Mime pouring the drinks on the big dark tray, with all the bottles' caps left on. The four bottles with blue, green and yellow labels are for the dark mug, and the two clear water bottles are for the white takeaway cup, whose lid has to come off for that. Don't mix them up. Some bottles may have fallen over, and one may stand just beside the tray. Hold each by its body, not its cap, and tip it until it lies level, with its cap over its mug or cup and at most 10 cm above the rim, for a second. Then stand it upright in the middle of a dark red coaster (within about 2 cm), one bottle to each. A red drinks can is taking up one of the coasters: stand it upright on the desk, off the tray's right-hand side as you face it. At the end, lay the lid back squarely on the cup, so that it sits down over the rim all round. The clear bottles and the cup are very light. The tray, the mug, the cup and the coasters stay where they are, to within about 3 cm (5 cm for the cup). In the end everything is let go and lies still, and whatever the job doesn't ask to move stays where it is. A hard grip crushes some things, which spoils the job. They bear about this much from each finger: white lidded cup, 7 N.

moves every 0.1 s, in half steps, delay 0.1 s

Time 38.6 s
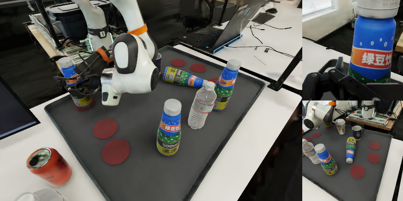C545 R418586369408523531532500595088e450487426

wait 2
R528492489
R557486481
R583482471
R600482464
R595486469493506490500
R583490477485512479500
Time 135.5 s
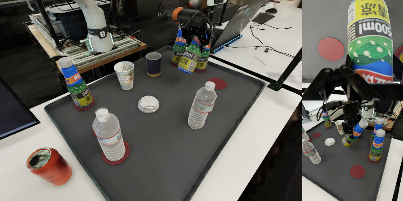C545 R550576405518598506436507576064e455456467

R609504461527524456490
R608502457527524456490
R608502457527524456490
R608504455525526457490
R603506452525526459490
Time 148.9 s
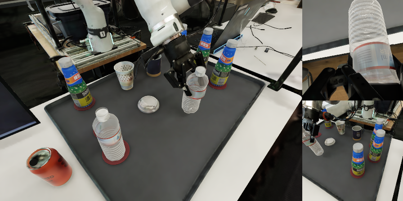C545 R532577340547579460580481557060e459467450

R426484614552526480490
R430482613552526480490
R431482612552526480490
R433480610551526481490
R435480609551526481490
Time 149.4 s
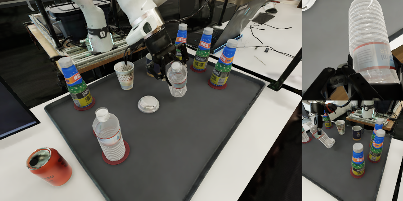C545 R520577354549583475586459531059e450458456

R438480606550526479490
R439478604552528478490
R441476601552528478490
R441474601549528477490
R443474601549528477490
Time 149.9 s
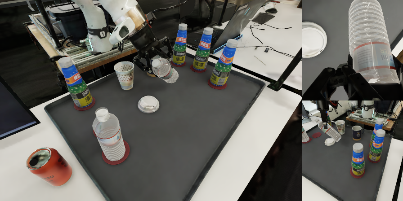C545 R509576367554583488584446500059e441452462

R446472600549528477490
R450472598549528475490
R452470598549530475490
R454470595548530473490
R457468594548532473490
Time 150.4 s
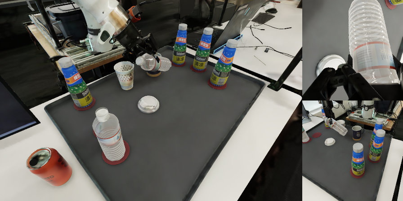C545 R498576380560580500576443468059e433449466

R461466593548532471490
R464464590548532471490
R478464571534524475490
R482464566530522476490
R489464560529520477490
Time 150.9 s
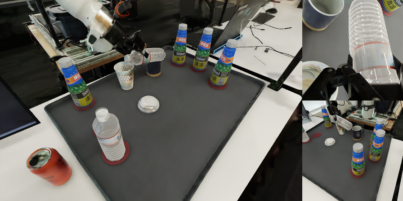C545 R490576392568573508562448441059e426446471

R490466557529520477490
R492466548523516480490
R494468542520514482490
R497470539516514483490
R498472536515512481490
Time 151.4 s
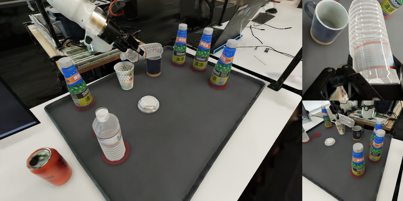C545 R486575398572568511553455429059e422445473

R500472535515512481490
R500472534515512481490
R499472532513512481490
R502470529511510482490
R507468523508508485490
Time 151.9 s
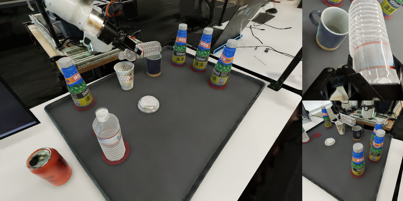C545 R484576402575565512548459423059e421445474

R510468518506506486490
R511468516504506486490
R511468516504504486490
R511470516502504487490
R508472512500504487490
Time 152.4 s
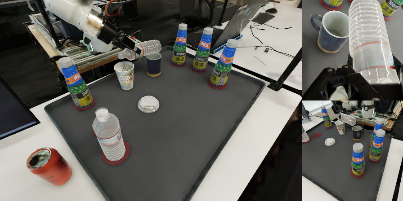C545 R484575403577563512546460421059e420445475

R504480507500502492490
R502488506
R501498502
hold
R501506498
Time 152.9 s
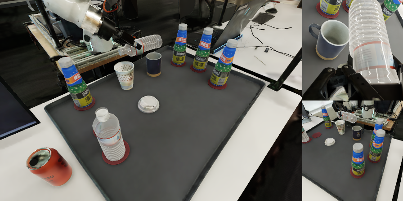C545 R485571405580559511542458420059e417445478

R501506498
R501506498
R501506498
R501506498
R501506498
R501506498
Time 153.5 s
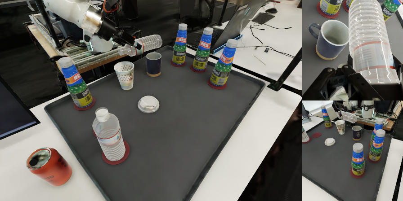C545 R485571405580559511543458420059e417445478

R501504496
R501502496
R503500495
R503498495
hold
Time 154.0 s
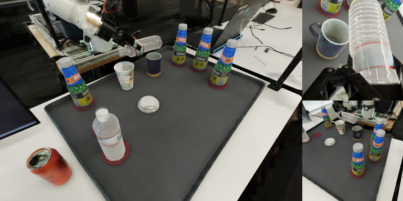C545 R485572405579560511543458420059e418445477

hold
hold
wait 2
R499488477493498511490
R497474455485498521490
R493472429477496536490
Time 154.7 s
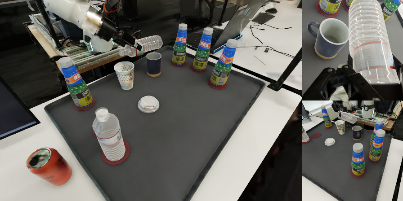C545 R485571403579561511544457421059e418445477

R491472413471496544490
R486474406468496547490
R483480403466496548490
R475486403464496548490
R470492400464496548490
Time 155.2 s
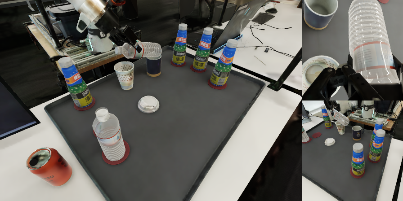C545 R484567388560580502558457431059e420445478

R466496400466498548490
R465500398466498548490
R460500395466498546490
R458500394466496546490
R456500394465496544490
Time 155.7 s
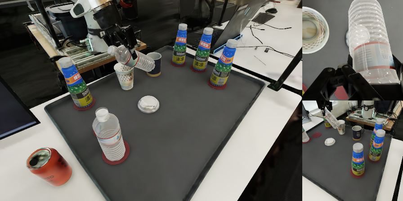C545 R478566371535593486573464442059e423445475

R455500392463496544490
R456500394465496542490
R456500396465496542490
R455504399464494540490
R453506399464494540490
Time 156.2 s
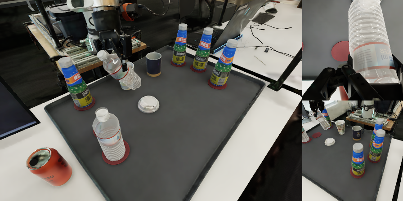C545 R469568354507594467584477452059e428447468

R450512404465494538490
R451516408465494538490
R454524416467492537490
R457530421467492535490
R476522442476492524490
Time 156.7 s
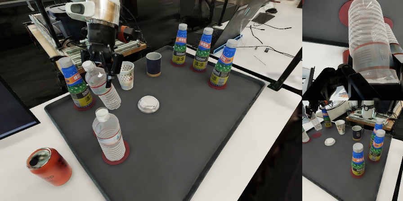C545 R456571339483585449590492457059e433451459

R489532455480492518490
R498536465483492513490
R500538473485492513490
R507538481490492507490
R511534486494492502490
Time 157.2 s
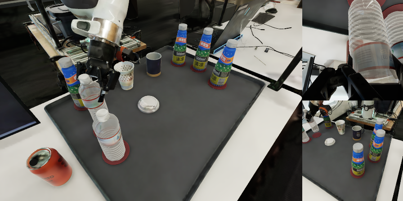C545 R450579332473576440591501459059e441457452

R514528490496494499490
R515520493497494497490
R515516495497494497490
R516510497499494496490
R514510498499492496490
